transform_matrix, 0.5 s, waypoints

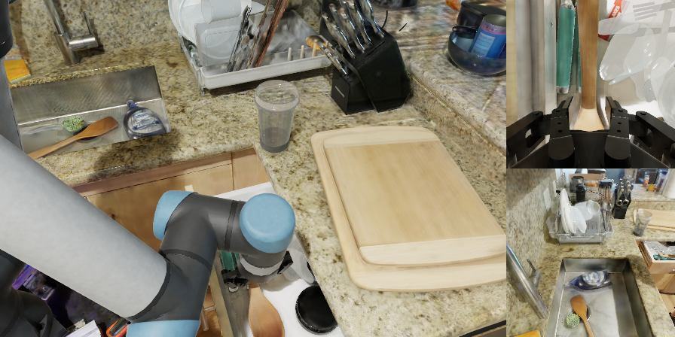R 355 -283 108, 12 17 -98, 82 -58 0, 39. Camera 78 -483 782, 56 41 -72, 59 -80 0
matrix: 0.564 0.817 0.121 0.355 0.800 -0.577 0.167 -0.283 0.206 0.002 -0.979 0.108; gripper: 0.039

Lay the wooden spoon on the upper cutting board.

matrix: 0.562 0.818 0.120 0.355 0.801 -0.575 0.166 -0.284 0.205 0.003 -0.979 0.081; gripper: 0.038
